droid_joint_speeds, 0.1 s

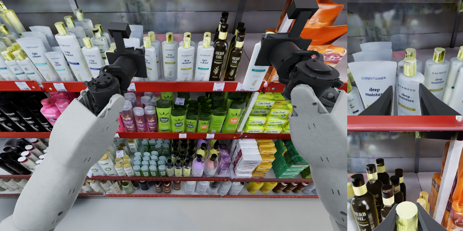R joints -28 -26 18 127 -51 -48 -48, 628 -179 848, 100 -1 -1, -1 -100 -1, 21. L joints 24 33 -17 -124 49 39 -31, 649 183 802, 99 -16 -1, -16 -99 0, 31. Torso joints -345. Base. Camera 157 62 1042, 68 2 -73, 2 -100 -1

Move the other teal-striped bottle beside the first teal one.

[0.00, 0.00, 0.00, 0.00, 0.00, 0.00, 0.00, 0.88, 0.16, 0.18, -0.29, 0.06, 0.27, -0.13, -0.10, 0.66, 0.000, 0.000, 0.000, 0.00]
